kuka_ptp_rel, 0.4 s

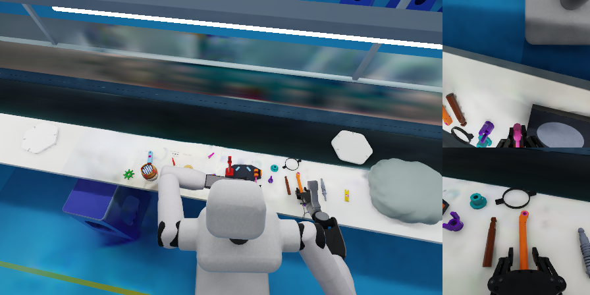R joints -52 30 19 -113 31 15 8, 307 -372 25, 78 8 -63, 9 -100 -1, 36. L joints -62 14 105 -100 45 12 -57, 311 -119 32, 30 -35 -89, 1 93 -36, 14. Camera -113 34 1297, 47 3 -88, 2 -100 -2

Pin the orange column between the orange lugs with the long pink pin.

R: PTP_REL {A1 2.79, A2 0.41, A3 -1.73, A4 2.05, A5 -0.33, A6 0.21, A7 -0.31}
R: GRIP(34.0)
L: GRIP(0.0)
